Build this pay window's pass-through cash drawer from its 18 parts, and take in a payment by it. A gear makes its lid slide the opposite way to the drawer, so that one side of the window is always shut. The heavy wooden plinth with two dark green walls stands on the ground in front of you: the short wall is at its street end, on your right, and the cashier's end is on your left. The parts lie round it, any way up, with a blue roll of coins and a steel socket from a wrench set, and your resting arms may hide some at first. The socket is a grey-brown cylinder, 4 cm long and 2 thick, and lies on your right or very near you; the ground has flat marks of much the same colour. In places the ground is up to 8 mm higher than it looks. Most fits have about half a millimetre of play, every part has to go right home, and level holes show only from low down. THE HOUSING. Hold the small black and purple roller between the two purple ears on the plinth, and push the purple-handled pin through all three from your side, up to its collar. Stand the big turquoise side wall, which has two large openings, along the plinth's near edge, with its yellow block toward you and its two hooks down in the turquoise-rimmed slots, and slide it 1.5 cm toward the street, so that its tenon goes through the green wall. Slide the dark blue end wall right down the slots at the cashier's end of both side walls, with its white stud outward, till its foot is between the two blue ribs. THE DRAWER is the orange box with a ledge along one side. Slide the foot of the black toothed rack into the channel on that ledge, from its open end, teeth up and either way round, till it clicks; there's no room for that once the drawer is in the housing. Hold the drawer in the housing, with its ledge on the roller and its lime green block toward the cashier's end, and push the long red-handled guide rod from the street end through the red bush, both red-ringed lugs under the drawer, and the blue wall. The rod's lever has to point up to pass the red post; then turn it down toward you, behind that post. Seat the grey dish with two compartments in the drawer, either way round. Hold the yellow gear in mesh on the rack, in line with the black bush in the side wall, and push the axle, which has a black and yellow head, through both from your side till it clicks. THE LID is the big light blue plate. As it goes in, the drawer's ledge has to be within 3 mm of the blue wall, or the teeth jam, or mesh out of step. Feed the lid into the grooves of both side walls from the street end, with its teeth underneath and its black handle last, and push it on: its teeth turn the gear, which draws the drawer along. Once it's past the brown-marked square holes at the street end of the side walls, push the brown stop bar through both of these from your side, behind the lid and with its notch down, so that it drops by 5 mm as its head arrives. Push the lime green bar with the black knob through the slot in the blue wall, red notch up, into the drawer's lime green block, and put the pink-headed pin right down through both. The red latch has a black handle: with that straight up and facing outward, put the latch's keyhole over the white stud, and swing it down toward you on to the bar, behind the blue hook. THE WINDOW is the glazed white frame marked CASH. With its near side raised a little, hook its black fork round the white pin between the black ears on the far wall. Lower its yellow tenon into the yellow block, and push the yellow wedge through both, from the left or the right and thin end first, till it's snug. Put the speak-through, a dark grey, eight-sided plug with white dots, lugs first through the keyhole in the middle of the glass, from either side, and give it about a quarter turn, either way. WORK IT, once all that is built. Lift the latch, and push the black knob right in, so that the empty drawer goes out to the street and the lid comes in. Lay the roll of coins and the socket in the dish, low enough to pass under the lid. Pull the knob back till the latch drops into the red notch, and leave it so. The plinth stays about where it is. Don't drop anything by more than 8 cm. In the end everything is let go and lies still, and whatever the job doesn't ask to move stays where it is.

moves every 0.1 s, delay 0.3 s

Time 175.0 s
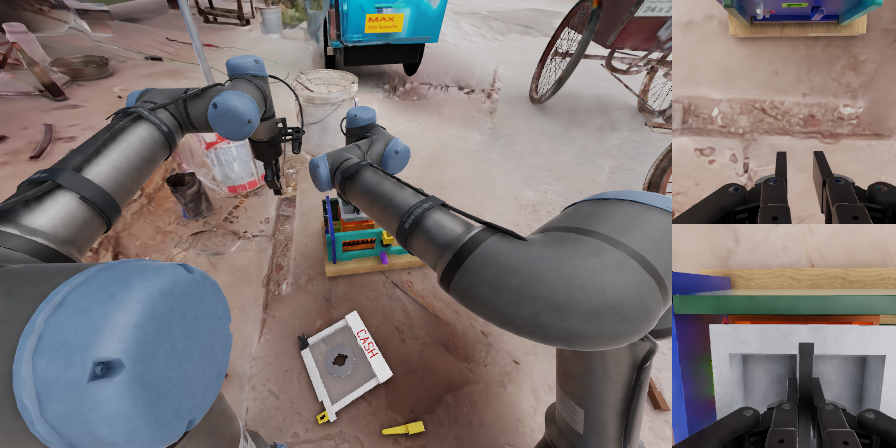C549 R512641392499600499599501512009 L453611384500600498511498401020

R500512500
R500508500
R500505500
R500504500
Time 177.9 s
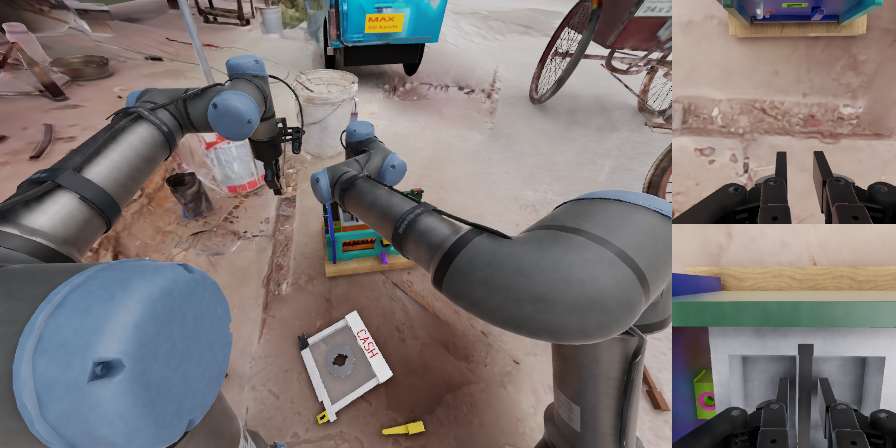C549 R512649392500600499599500512022 L452611384500600498512498401020

R562461489 L427506476500483500540
R568470485 L428507474500483500528
R574476480 L430508468500482500515
R572477478 L431508465500482500500
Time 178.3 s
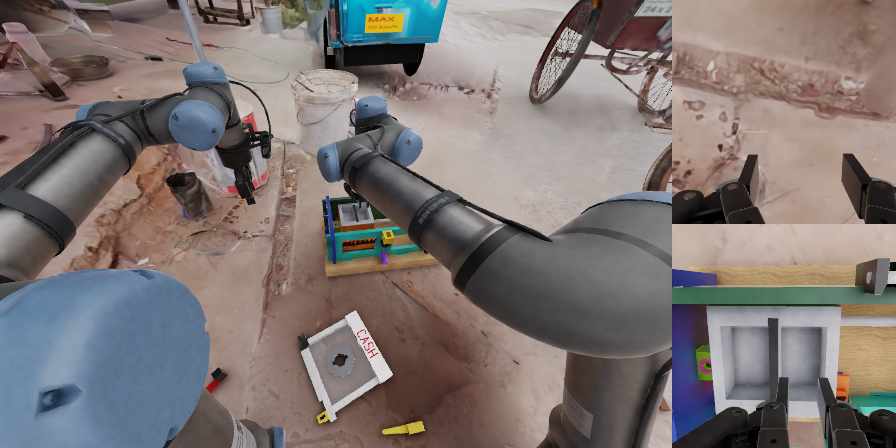C549 R523631391500600499599500512022 L427613377500600499531499405070

R571479473 L435510460500481499500
R570480471 L437511458500482499500
R569481466 L441513454500481500500
R568482463 L442513451500481500500
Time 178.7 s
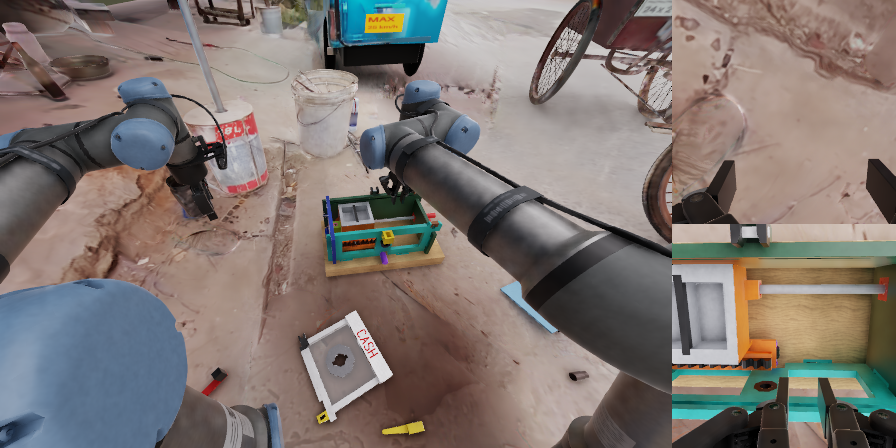C549 R547624384500600499599500512022 L405616366500600499549499413086

R566484458 L447515446500480500500
R564485456 L449516444501480500500
R561487452 L456518440501479500500
R560489450 L458518438500479500500
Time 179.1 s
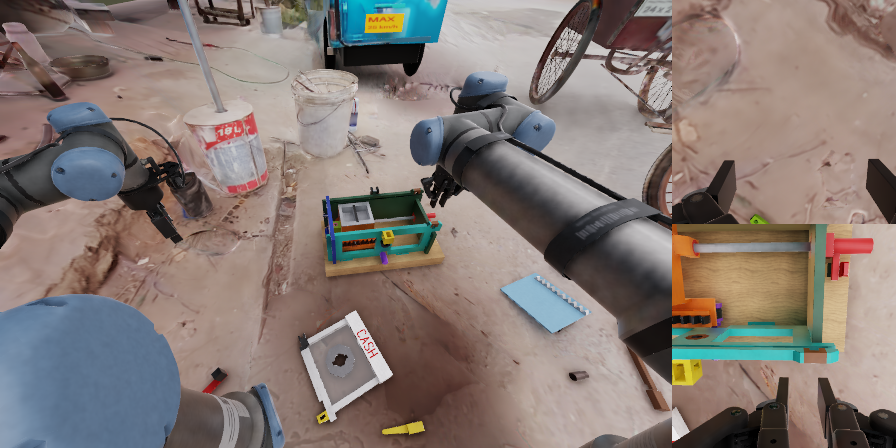C549 R572618372500600499599501512022 L383620349501600499568499427086

R556491446 L464521435500478500500
R554492444 L468523435500478500500
R542494452 L475525432500476500500
R532497461 L479526432500476500500
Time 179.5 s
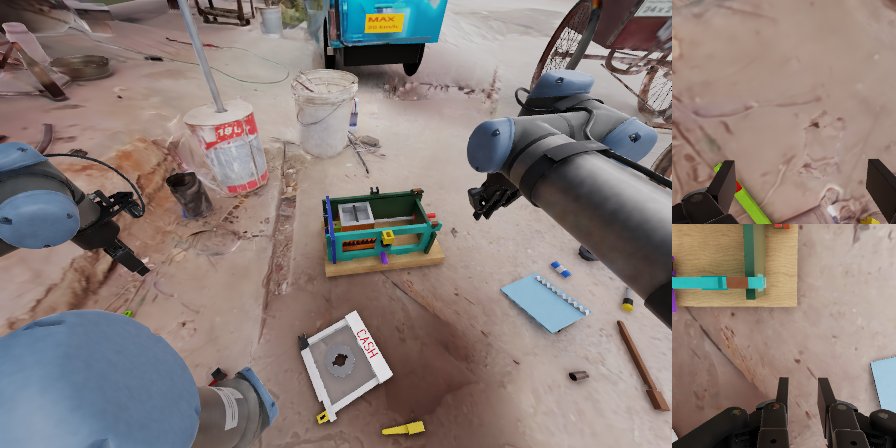C549 R595613355499600499599501512022 L367627327501600500585499448086

R515499479 L485529430500475500500
R507499491 L490531431500475500500
L497535432500474500500
L502537433500473500500
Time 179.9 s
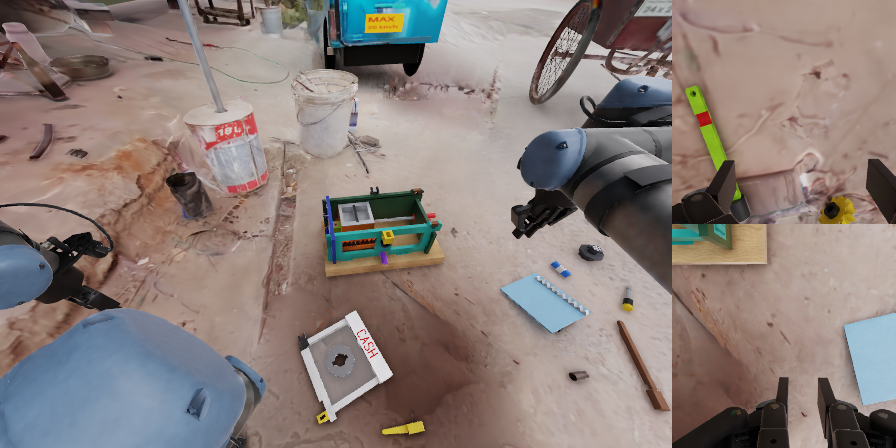C549 R609612339499600499599501512022 L358636302500600500597500475086

L509540435500472500500
L513542438501472500500
L517541448501474500500
L517538456500476500500
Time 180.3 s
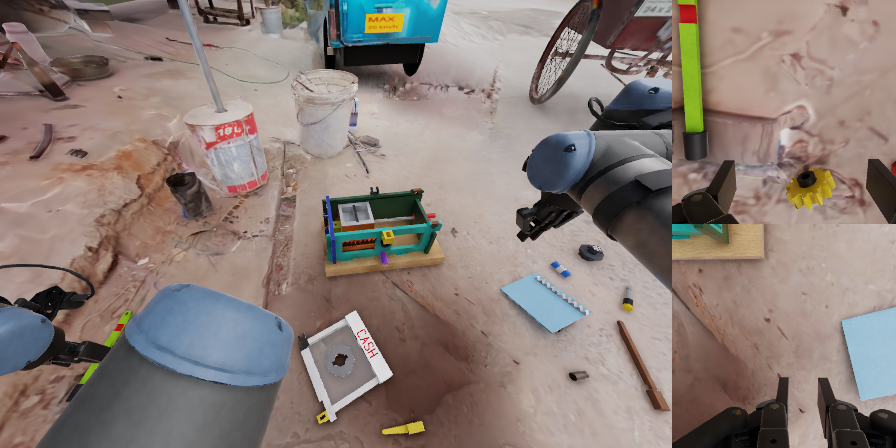C549 R610612338499600499599501512022 L358648277500600500600500508086

L511523476500486500500
L504510489500494500500
hold
hold
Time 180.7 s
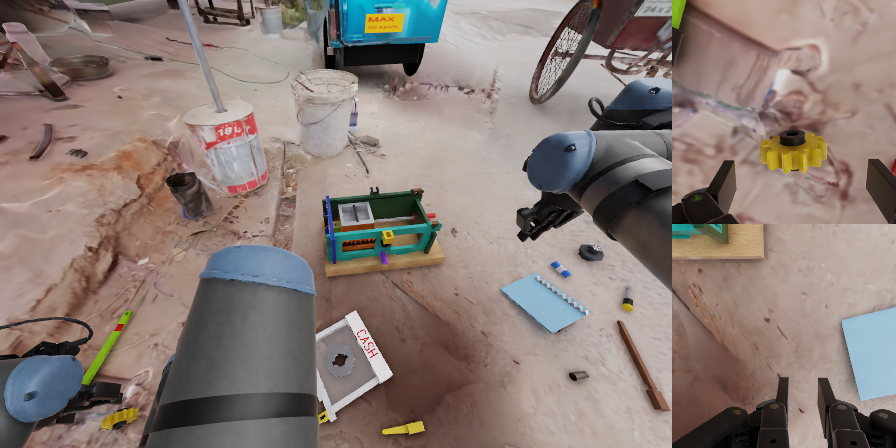C549 R610612338499600499599501512022 L363663258500600501592500539086

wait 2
L500509500
L500518499499500499500
L500524499
L500523499498499499500
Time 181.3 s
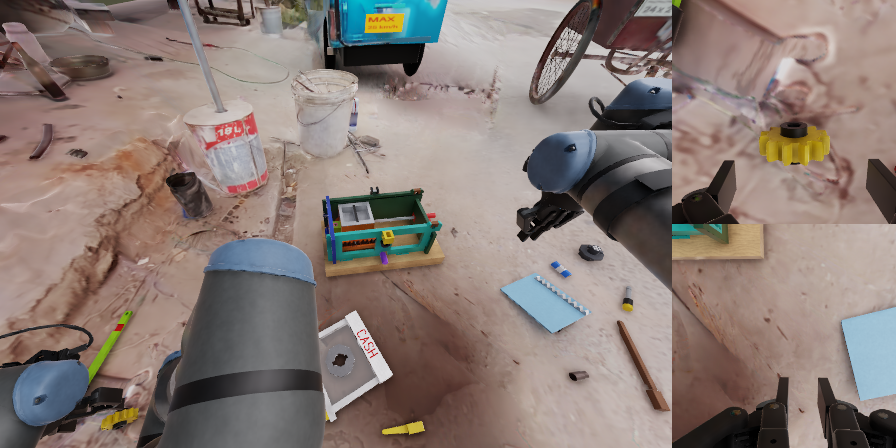C549 R610612338499600499599501512022 L364664257500600501591500542086

L500524499
L500526499
L501524500
L501520500
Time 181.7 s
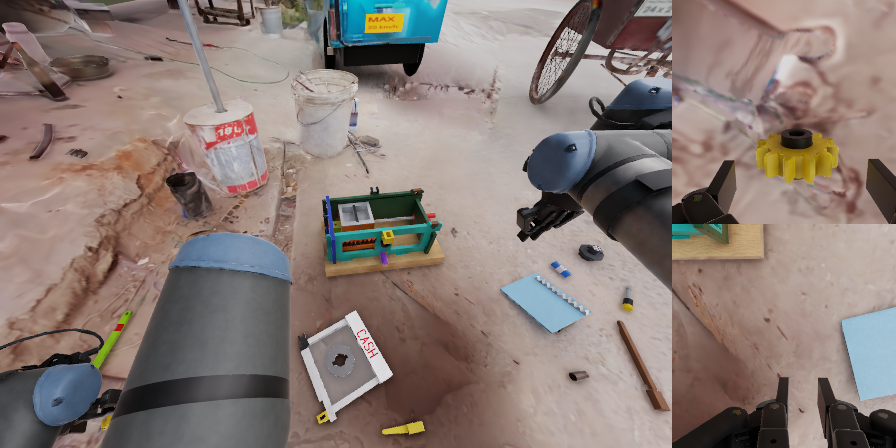C549 R610611338499600499599501512022 L364672257501600500591500542086

L500514500
L500510500
L500506500
L501504500
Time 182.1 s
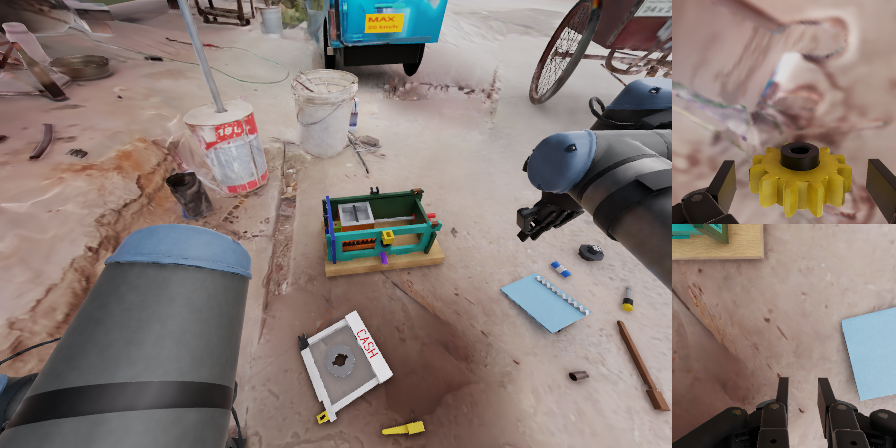C549 R610611338499600499599501512022 L364680256501600499591500542086

L500502500500500500460
L500500500500500500460
L500500500500500500460
L500500500500500500460
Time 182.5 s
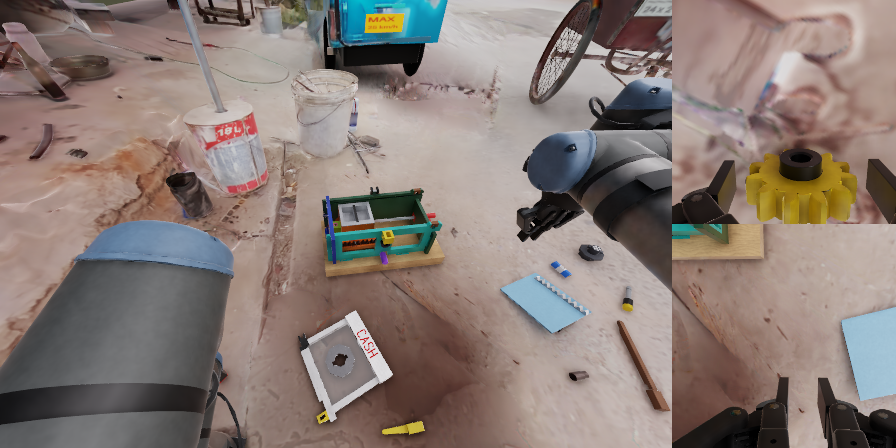C549 R610611338499600499599501512022 L364682256501600499591500542085

L499500500500500500460
L500500500500500500460
L500500500500500500460
hold
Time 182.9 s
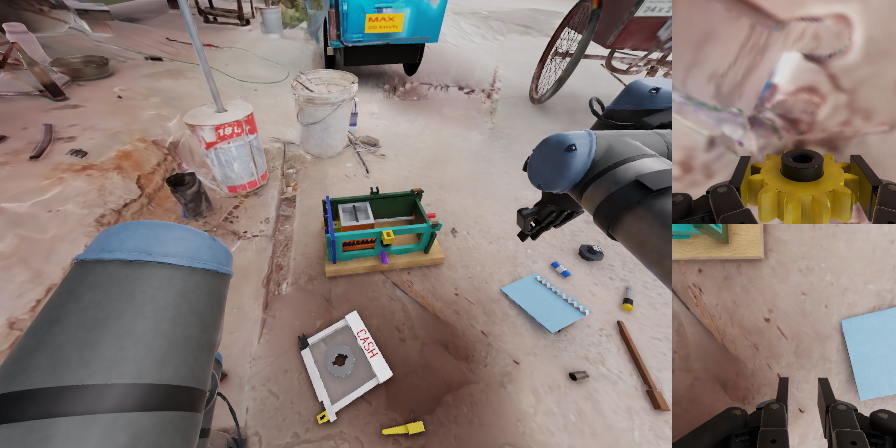C549 R610611338499600499599501512022 L364682256501600499591500542067

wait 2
L499475501
L498450501
L485433516498500504490
L475439530497499507490
L470443544497499510490
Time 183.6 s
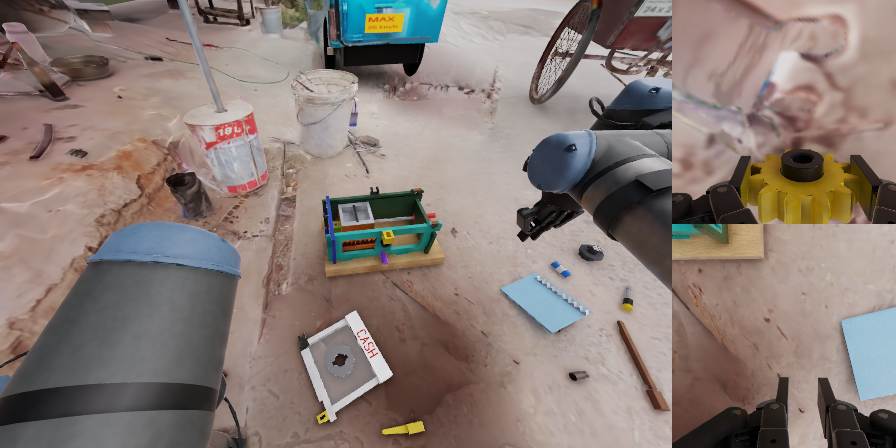C549 R610611338499600499599501512022 L364678257501600499591499542067

L474445547499499510490
L481446552500499509490
L485447555501498509490
L492448557502498509490
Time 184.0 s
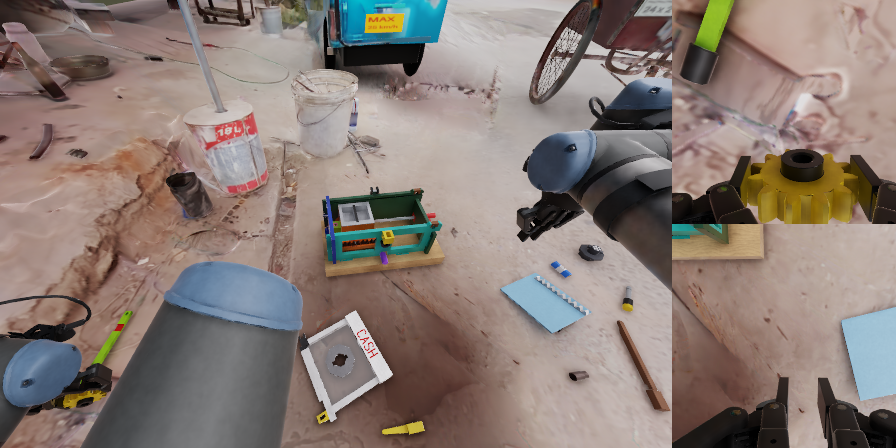C549 R610611338499600499599501512022 L355655268492600496590509543067

L496449558503499509490
L504455562504500506490
L509462565504501504490
L519474569504503500490
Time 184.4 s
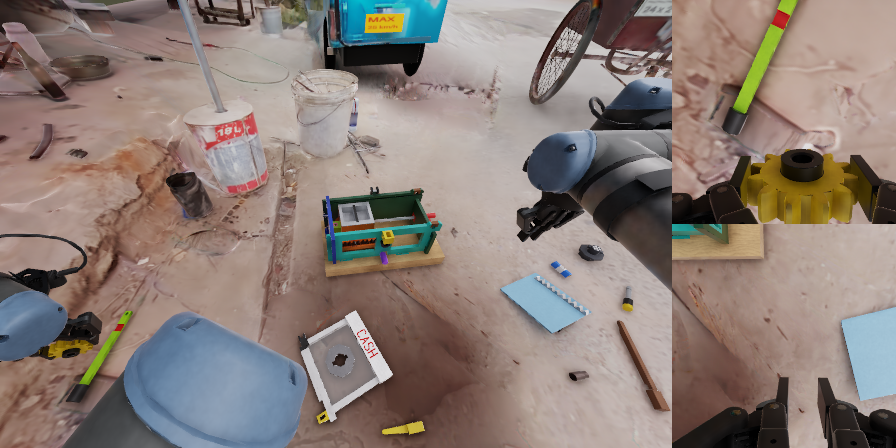C549 R610611338499600499599501512022 L350636288481598498587518545067

L525482570503505498490
L532489570502505496490
L535490569501505496490
L541492566501504496490
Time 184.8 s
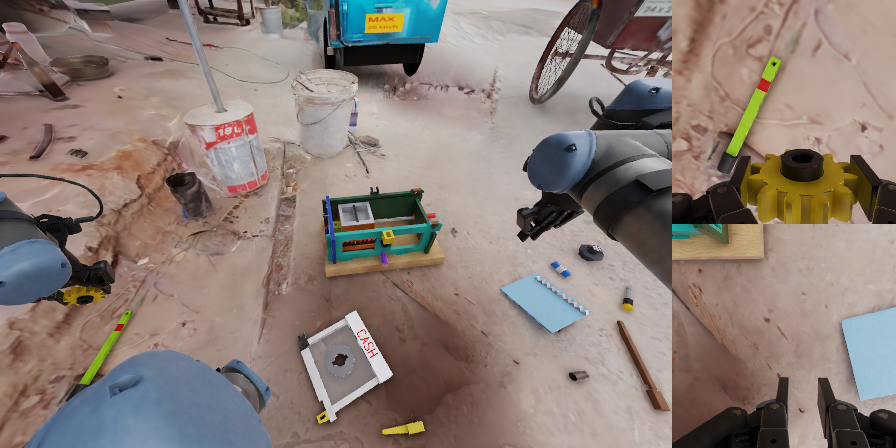C549 R610611338499600499599501512022 L354623312477597503588519544067

L544494564501504497490
L550496560501504497490
L552497558500505497490
L557498554500504497490
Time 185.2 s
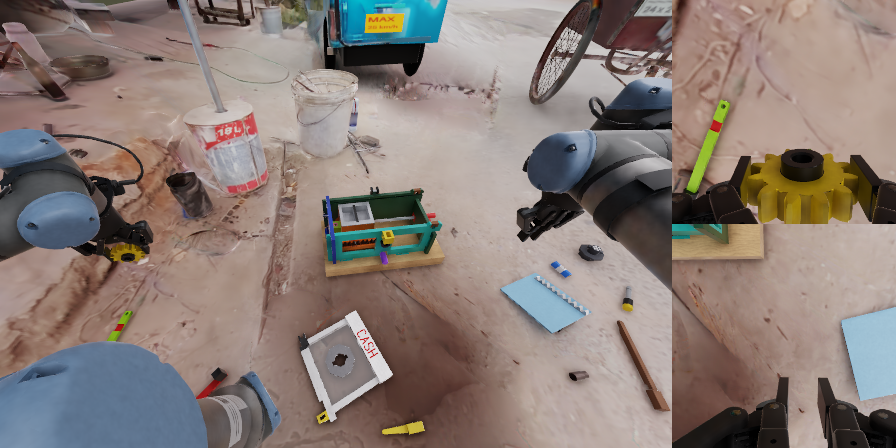C549 R610611338499600499599501512022 L367619337482598506591514539067

L559500552500504497490
L563501547500504497490
L564502544499504497490
L567503539499504498490
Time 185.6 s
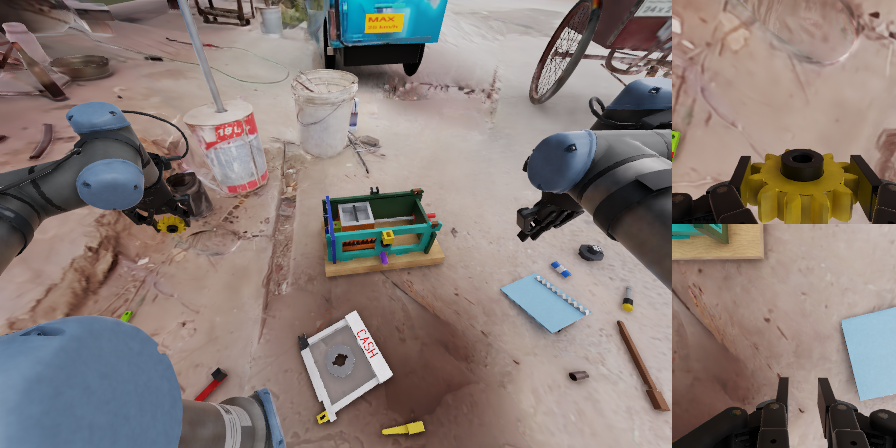C549 R610611338499600499599501512022 L387619358486599507593511534067

L568504537499503498490
L571505532499503498490
L572506529499503498490
L574507523499504498490
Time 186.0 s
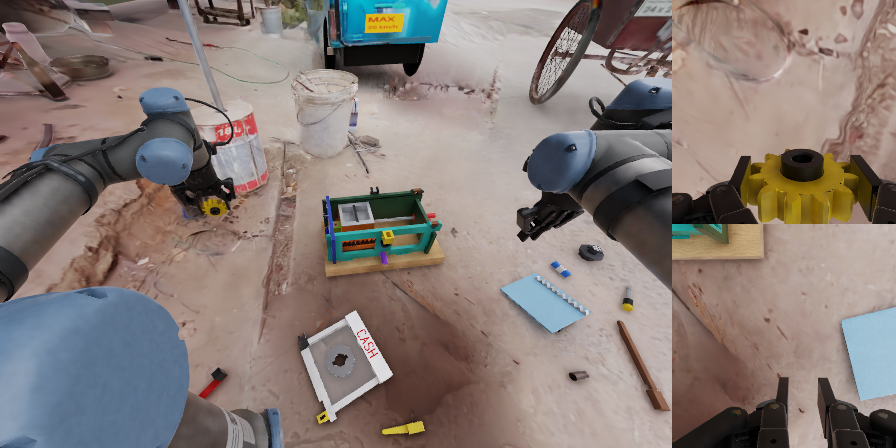C549 R610611338499600499599501512022 L410619374490599507595508529067

L575507521499504498490
L576508516499503499490
L577509513498503499490
L577510508498503499490
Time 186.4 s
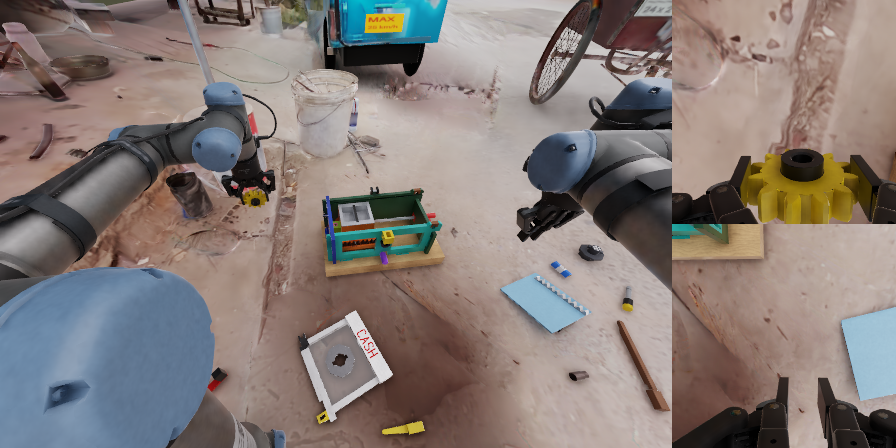C549 R610611338499600499599501512022 L437622385492600506597506525067

L577511506498503499490
L577512501499503499490
L577512497499503499490
L576512493498503499490
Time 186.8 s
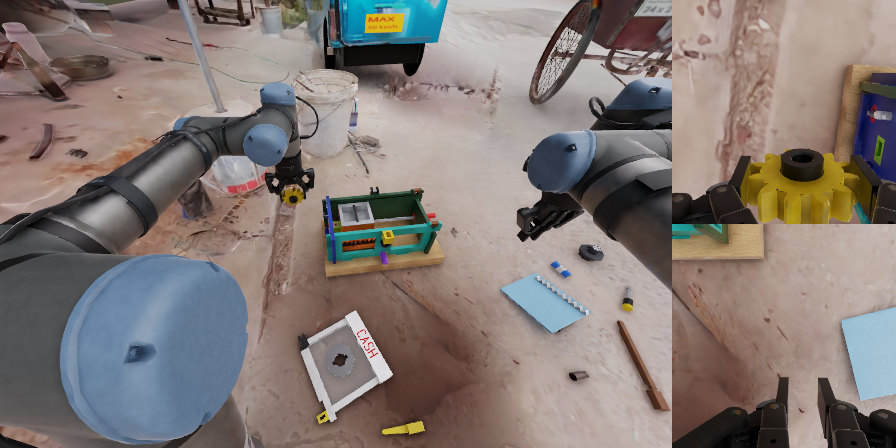C549 R610611338499600499599501512022 L465625389494600504598505521067

L577512490498503500490
L576513486498503500490
L575514483499503500490
L571514480498503500490
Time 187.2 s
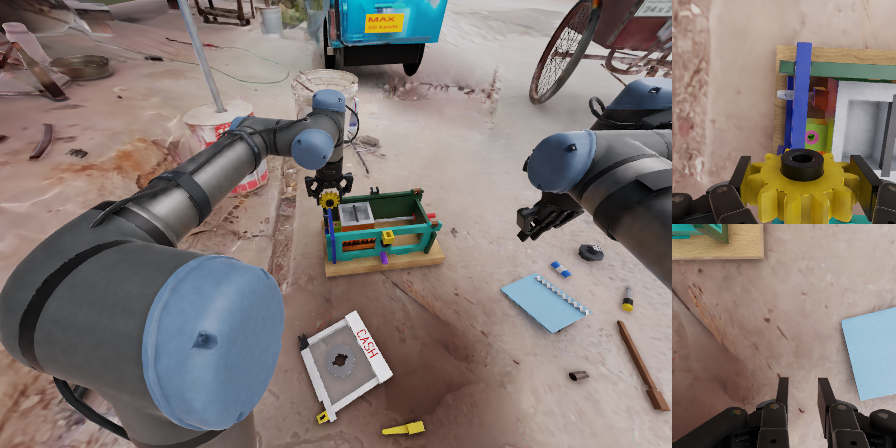C549 R610611338499600499599501512022 L493629388495600502598504517067

L569514478
L555511481499502500490
L542509484
L521504492
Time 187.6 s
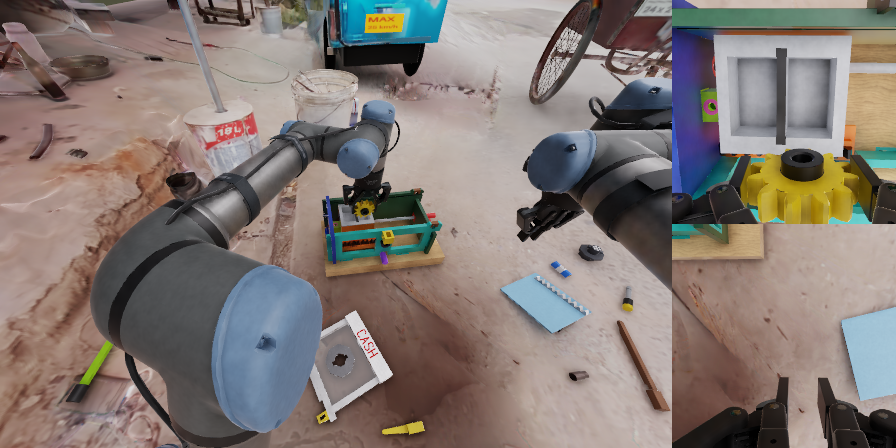C549 R610611338499600499599501512022 L520634382495600500599505514067

L509502496
hold
hold
hold
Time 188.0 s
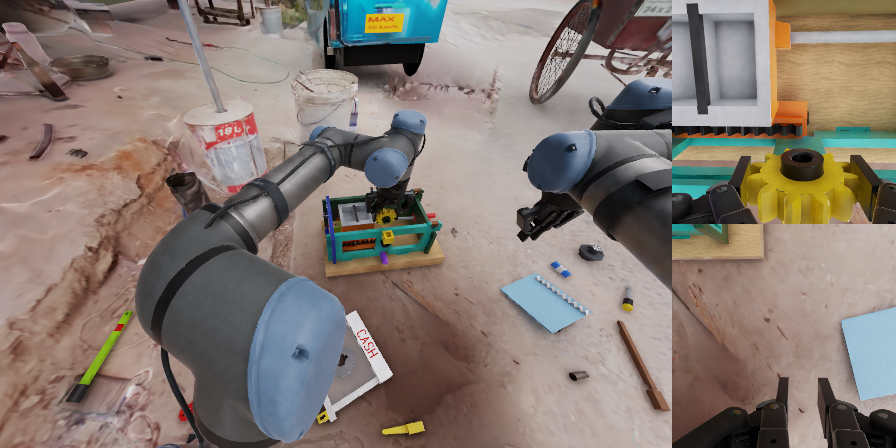C549 R610611338499600499599501512022 L534637377495600500599505512067

hold
L501504499
L501508499499500499490
L501511499
L501511499
L499512500
L499512500
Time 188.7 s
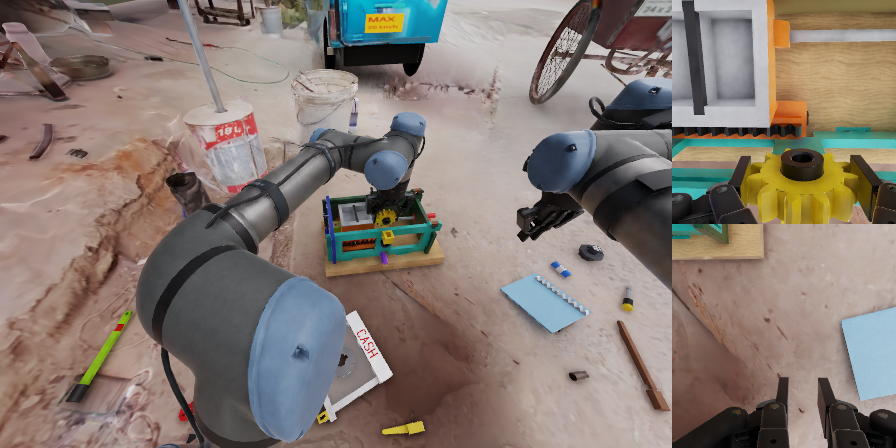C549 R610611338499600499599501512022 L534639377496600500599504512067

L500512500
L500512500
L500512500
L500511499
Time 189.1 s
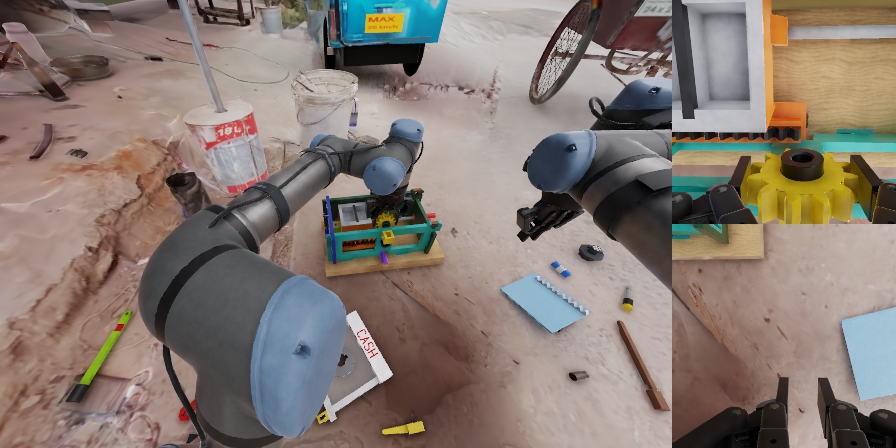C549 R610611338499600499599501512022 L534643377496600499599504512067

L500510499
L500511499
L500512500
L500512500
